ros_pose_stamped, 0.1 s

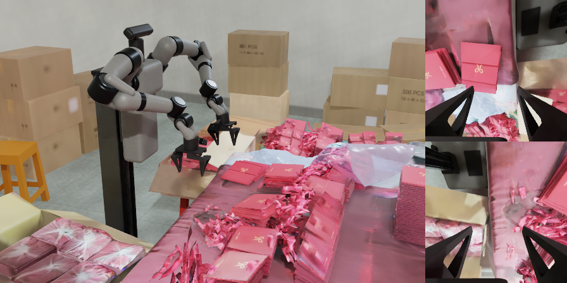R 300 -187 160, -1 -2 -100, 100 -2 -1, 89. L 309 174 150, 15 -4 -99, -98 13 -15, 79. Camera 945 -1637 856, -34 88 -34, 93 36 0
right_pose: {position: {x: 0.2998, y: -0.1871, z: 0.1596}, orientation: {x: 0.713, y: 0.701, z: -0.010, w: 0.004}}
right_gripper: {position: 0.0893}
left_pose: {position: {x: 0.3091, y: 0.1736, z: 0.1495}, orientation: {x: -0.656, y: 0.751, z: -0.063, w: 0.046}}
left_gripper: {position: 0.0790}

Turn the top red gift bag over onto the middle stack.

left_pose: {position: {x: 0.3226, y: 0.1692, z: 0.1399}, orientation: {x: -0.611, y: 0.779, z: -0.114, w: 0.086}}
left_gripper: {position: 0.0700}
